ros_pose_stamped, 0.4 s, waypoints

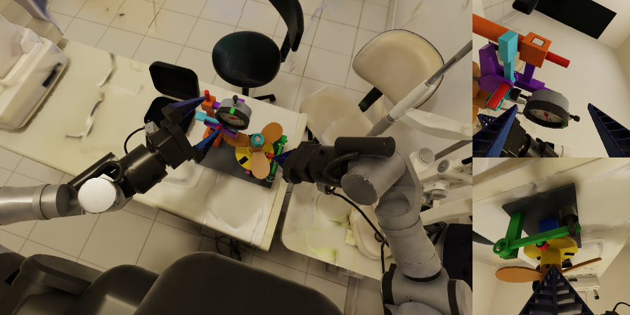R 407 -39 144, 18 54 -82, -95 31 0, 0. L 410 146 281, 90 -44 -7, 23 33 92, 103. Camera 163 0 786, 32 10 -94, 31 -95 0
right_pose: {position: {x: 0.4070, y: -0.0386, z: 0.1445}, orientation: {x: -0.559, y: 0.774, z: 0.176, w: 0.241}}
right_gripper: {position: 0.0000}
left_pose: {position: {x: 0.4103, y: 0.1455, z: 0.2814}, orientation: {x: 0.528, y: 0.506, z: 0.237, w: 0.640}}
left_gripper: {position: 0.1027}

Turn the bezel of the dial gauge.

right_pose: {position: {x: 0.4070, y: -0.0386, z: 0.1445}, orientation: {x: -0.558, y: 0.774, z: 0.176, w: 0.241}}
left_pose: {position: {x: 0.3960, y: 0.1391, z: 0.2810}, orientation: {x: 0.325, y: 0.547, z: 0.209, w: 0.743}}
left_gripper: {position: 0.1031}
